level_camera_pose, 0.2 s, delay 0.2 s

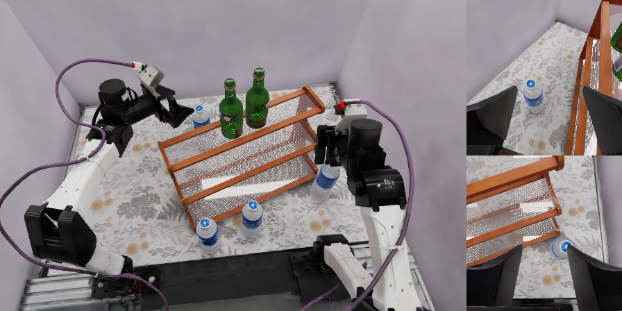R 239 636 434, -7 50 86, 100 0 8, 60. L -167 612 586, 75 13 65, 66 -3 -75, 92. Camera 953, -2 84 54, 100 2 0
R560659359493550586600500508060 L458653396575513565566497425092

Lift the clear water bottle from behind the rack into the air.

L453673406580512559559496420092
